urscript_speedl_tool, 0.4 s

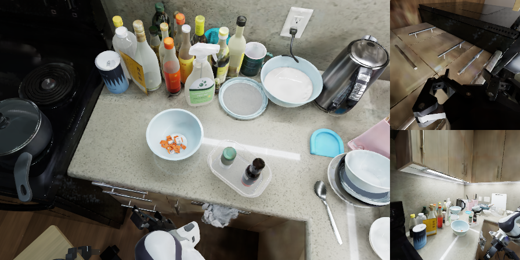R -158 863 135, -56 57 60, -67 -74 8, 83. Camera 805, 1 89 45, 100 -1 0

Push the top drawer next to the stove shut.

halt
